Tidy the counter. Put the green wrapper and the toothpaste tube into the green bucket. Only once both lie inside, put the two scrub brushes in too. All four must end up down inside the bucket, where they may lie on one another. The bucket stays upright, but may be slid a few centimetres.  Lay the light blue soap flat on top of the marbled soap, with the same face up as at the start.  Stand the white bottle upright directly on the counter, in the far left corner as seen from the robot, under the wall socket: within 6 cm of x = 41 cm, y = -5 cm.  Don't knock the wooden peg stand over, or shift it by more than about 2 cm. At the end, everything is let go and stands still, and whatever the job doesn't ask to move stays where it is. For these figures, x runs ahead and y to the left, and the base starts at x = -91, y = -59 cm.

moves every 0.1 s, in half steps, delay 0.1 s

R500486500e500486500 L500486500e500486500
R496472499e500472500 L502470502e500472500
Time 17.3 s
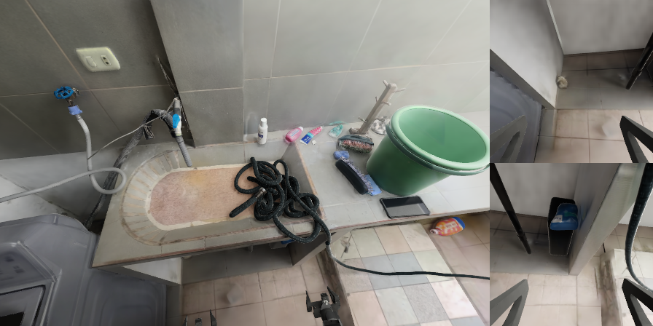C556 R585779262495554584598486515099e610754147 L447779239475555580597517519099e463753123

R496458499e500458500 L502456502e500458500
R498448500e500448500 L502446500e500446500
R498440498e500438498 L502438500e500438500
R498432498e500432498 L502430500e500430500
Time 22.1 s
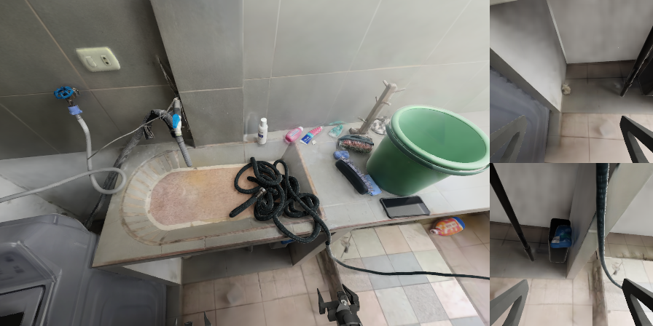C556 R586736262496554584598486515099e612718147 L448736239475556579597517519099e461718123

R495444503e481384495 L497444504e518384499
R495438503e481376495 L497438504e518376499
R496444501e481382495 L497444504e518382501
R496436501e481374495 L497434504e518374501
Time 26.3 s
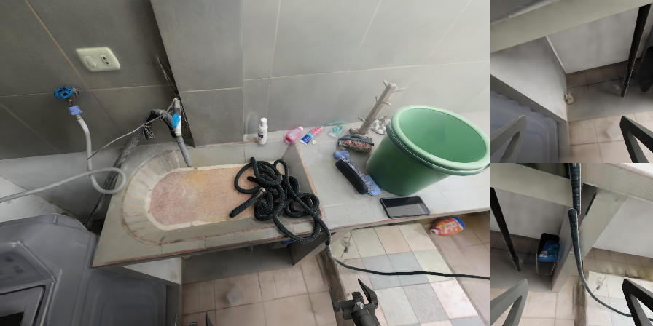C556 R597713264498541591594469516099e620696146 L454719241484551585595530500099e455697123

R579416499524488468500 L531470497500538526496
R576414497524488468500 L528464501500538526500
R566414493522486467500 L528464503500538524500
R557416489520486467500 L527458511504538523500
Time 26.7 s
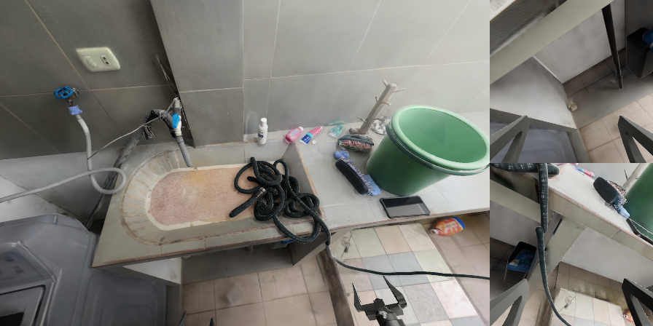C556 R610697264496526597583447518099e635689144 L461716240500552586585545473095e445693123

R549414488520484465495 L524456514504538525500
R539416486518482467495 L525460510502536525500
R533418485516482466495 L525462510504536525500
R527418484516482466500 L525462510504538525500
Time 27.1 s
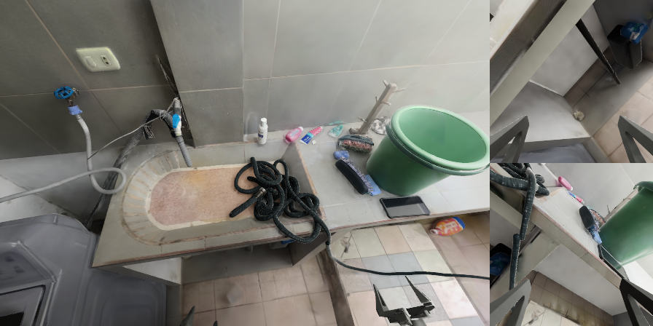C556 R617680263489514598566427518094e649679142 L467710241515552584567558453095e435686128

R517420483516480466500 L523466510502538525495
R512424480514478466500 L518464511504536527495
R504428478512478466500 L519466509504536527500
R500430478510478465500 L521466508504536525500
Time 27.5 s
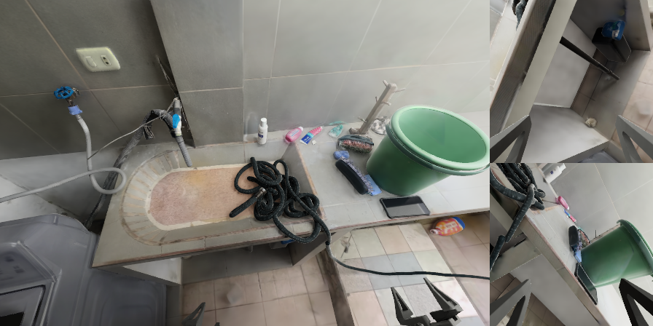C556 R619666259476508597545413518093e660666142 L473705242528555579541567438090e428679135

R492436476510476467500 L519468509504534527500
R490440476508476465500 L521468510505534527500
R486448475504474466495 L523468508505534527500
R484446475504474466495 L521470506505534529500
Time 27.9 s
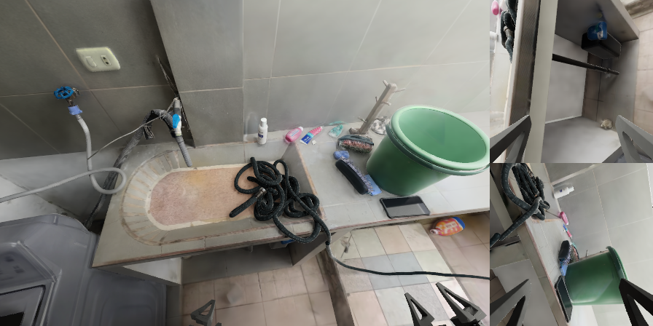C556 R616654255461510591521404520091e669651142 L478701242537560571511573433090e422671143

R482452475504474466500 L519468507505532529500
R478458474502474466500 L519468509507532530500
R476464474497474467500 L521468508509532532500
R474464473496472467500 L521470506507532532500
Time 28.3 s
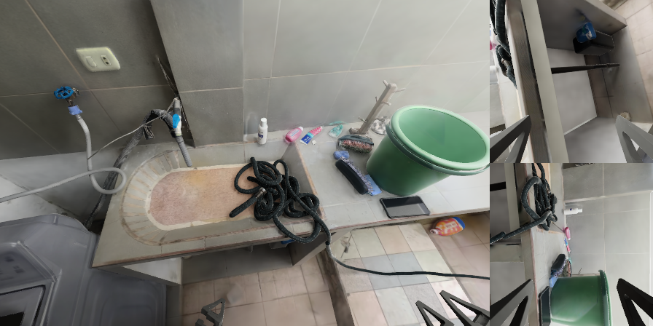C556 R611646250448520583495402520088e675635143 L482697243539566565480575437090e419662152

R476468476491472468500 L524466504507532530495
R477470478489472470500 L520466503509532530495
R484470487482476475500 L520464499509532530500
R489470494478478476500 L519464495509532530500
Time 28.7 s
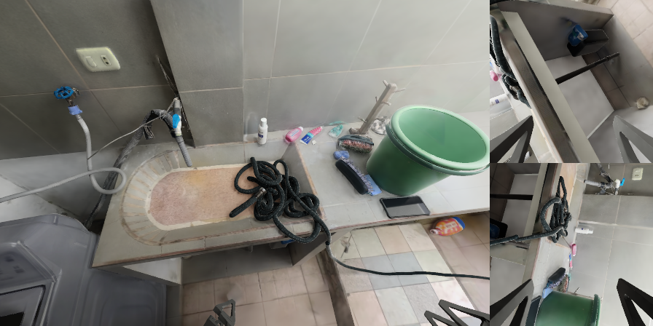C556 R606641245438538569473407526088e676614148 L487692243539571558451570448085e418653161

R495476503477482470495 L523458496511534528500
R506480515477490468495 L519458493509534528500
R506494515478492462500 L520454491509534528500
R504506513478492464500 L520452489511534528500
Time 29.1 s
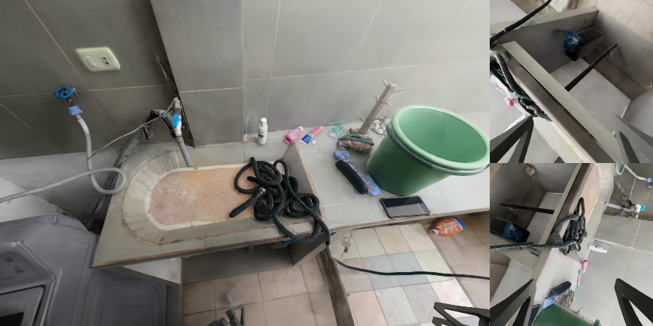C556 R602637244441560553450420534083e670584157 L492686242539575553427560467085e417641169

R502506513480492464500 L521448485512536526500
R501500516482494462500 L519446481510536526500
R499498516484494463500 L518440479509534528495
R499500516486494461500 L520436477509534528495
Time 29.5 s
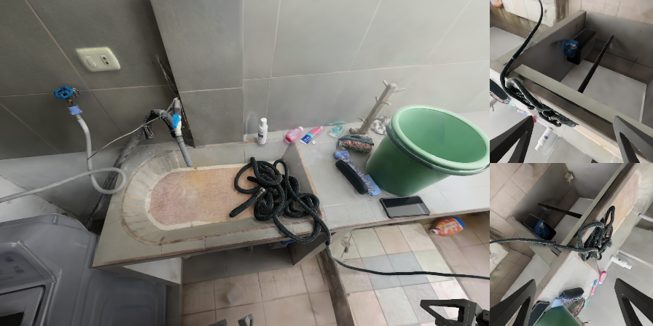C556 R601639244455580539429441539083e657564167 L495677238536580548412546491083e418627175

R499500518488494461496 L523432471510536526500
R497500518488494461496 L522430467510536526500
R499498518492494462500 L523426461507536528500
R501496518492494462500 L525422458507536530500
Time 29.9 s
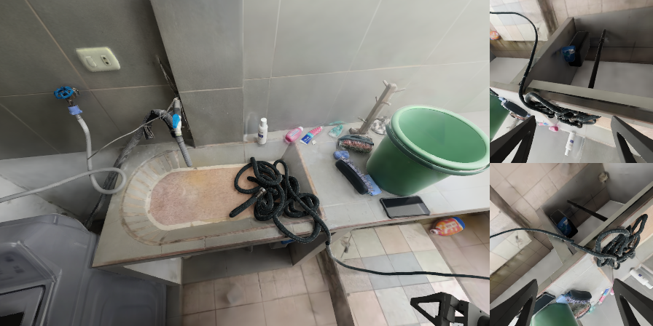C556 R601641245477593530415466540079e641551176 L498665231531585542405528514079e419610178

R501496518494494464500 L525422462507534528500
R501494520498494467500 L521430461506530525500
R499492518499496471500 L514440466506526523500
R499492518498496473500 L514444468505524521500
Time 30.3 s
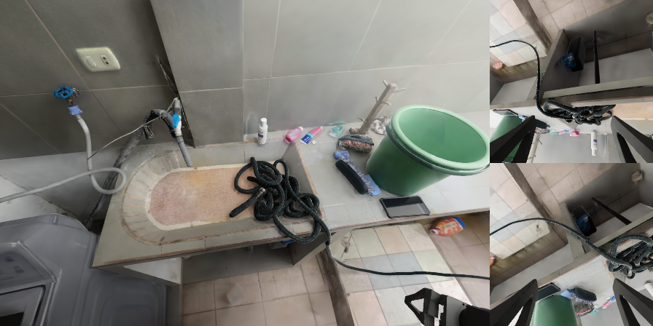C556 R601641246497597525408488537079e627545182 L501652223524589539406510534079e422593179

R497492518500496478495 L511454473505518517495
R497492518499496482495 L509458481506514515495
R500492514502498490500 L508476487503510509500
R500494514 L509486497504504503500
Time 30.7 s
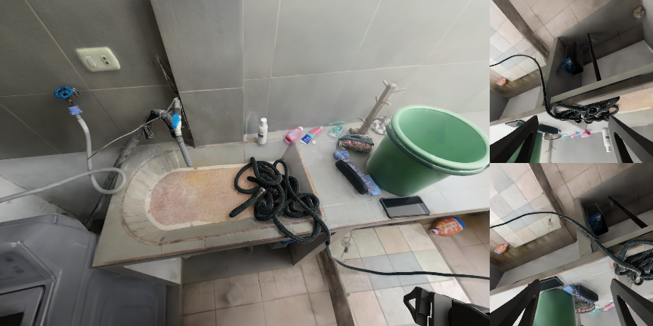C556 R601640247508597524406500534075e620542184 L502645219519591538410501543074e425584178

R500496510 L504496501
R500496510 L504496499
R500496510 L504496499
R501496508 L504496501
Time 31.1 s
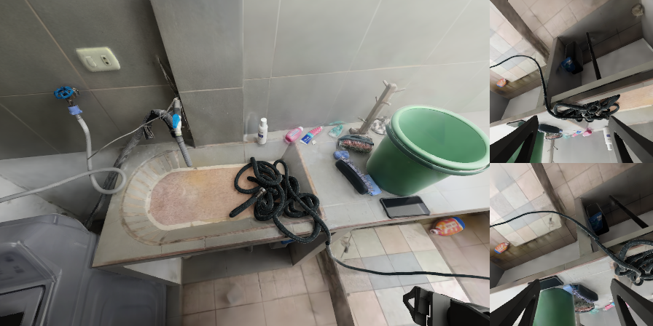C556 R601640247508597524406500534075e619542184 L502645219519591538409501542074e425583178

R499496508 L504496501
R497496506 L502496500
R499498504 L502496500
hold
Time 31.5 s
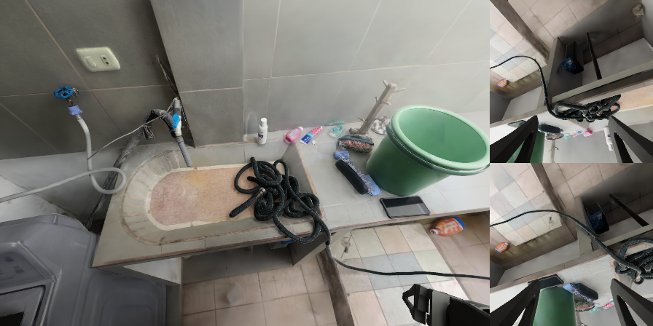C556 R601640248508597524406500534075e617542185 L502645219519591538410501543074e426583179

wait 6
Re472486499
Re444474496
R511494498e426468495
R506488501e428470492
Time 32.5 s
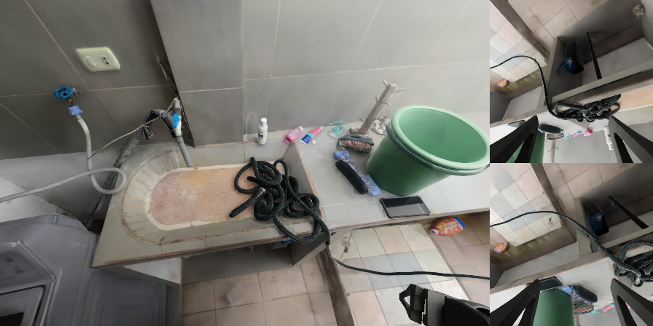C556 R600641248509597523406500533075e610540186 L503645219519591538410501543074e426583179

R506488501e422474493
R502494500e411478499
R502494500
R502494500
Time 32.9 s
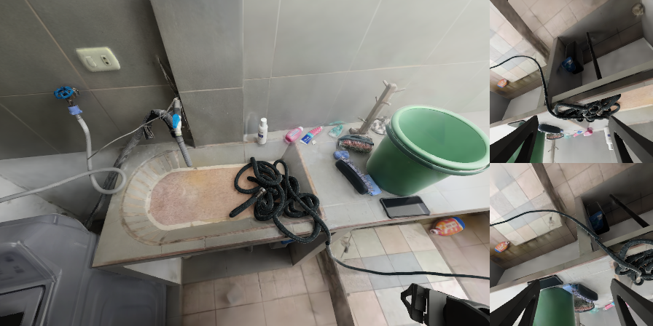C556 R601641248510596524406502534075e601537185 L503645219519591538410501543074e426583179

R498494500
hold
hold
R496498499
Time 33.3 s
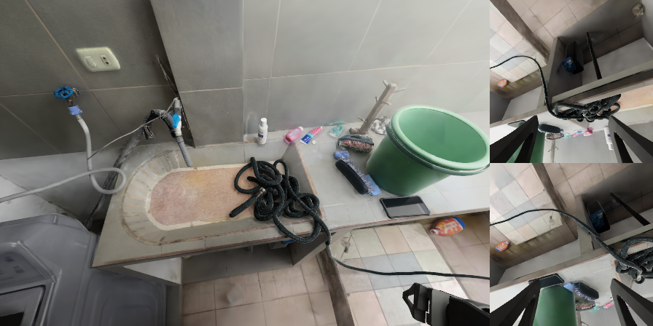C556 R601640248509596525406500534075e599536185 L503645219519591538410501543074e426583179

hold
hold
hold
hold
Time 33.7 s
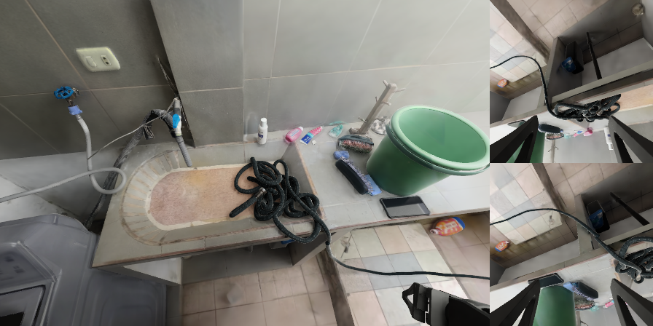C556 R601640248509596525406500534075e597536185 L503645219519591538410501543074e426583179

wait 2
B505500500
B510499500
B514499500
B518499500
B520498500
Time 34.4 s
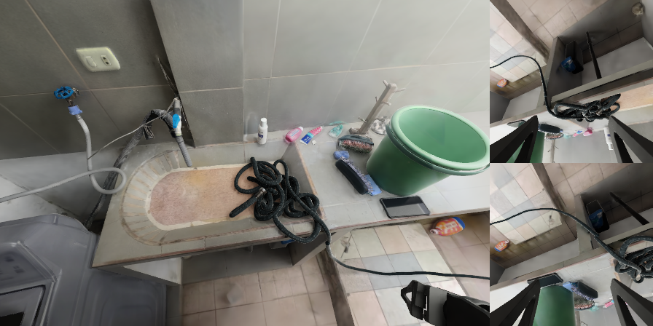C556 R600640251509596525406500534075e597536187 L502645221519591538410501543074e425583181

B520498500
B520497500
B520497500
B520497500
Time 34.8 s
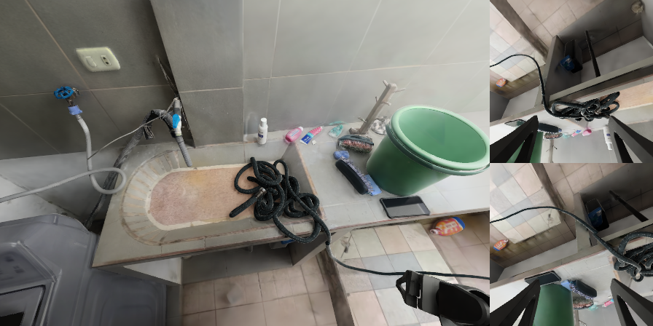C556 R600640255509596525406500534075e596536192 L502645226519591538410501543074e425583186

B520497500
B521497500
B521497501
B521497500
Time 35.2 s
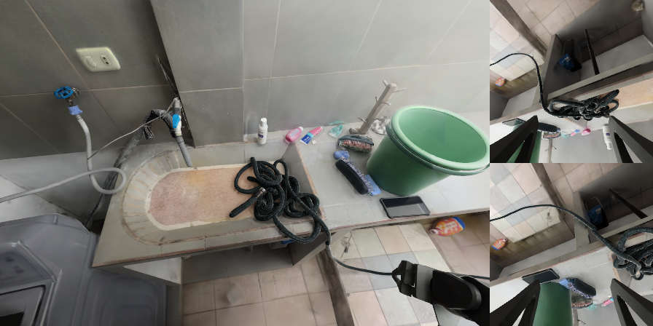C556 R600640260509596525406500534075e596536197 L501645231519591538410501543074e424583191

B520497500
B520497500
B520497500
B520498500
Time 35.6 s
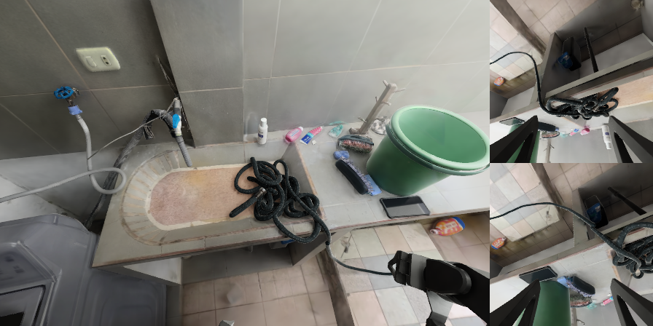C556 R599640265509596525406500534075e596536202 L501645236519591538410501543074e424583196

B520498500
B520498500
B520497500
B520497501
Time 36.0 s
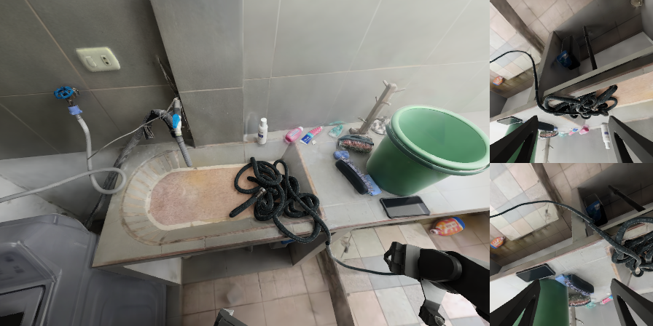C556 R599640270509596525406500534075e595536207 L500645241519591538410501543074e424583200

B520497501
B520497500
B520497500
B520497500
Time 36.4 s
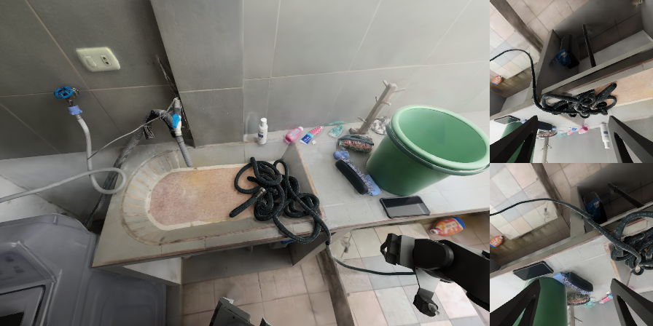C556 R598640275509596525406500534075e595536211 L500645245519591538410501543074e423583205

B520497500
B521497500
B521497500
B521497500
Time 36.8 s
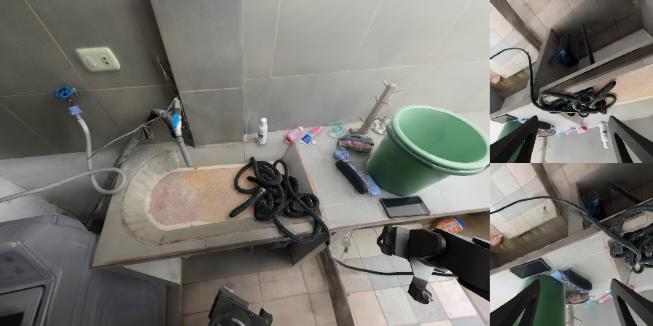C556 R598640280509596525406500534075e594536216 L500645250519591538410501543074e423583210

B520497500
B520497500
B520498500
B520498501
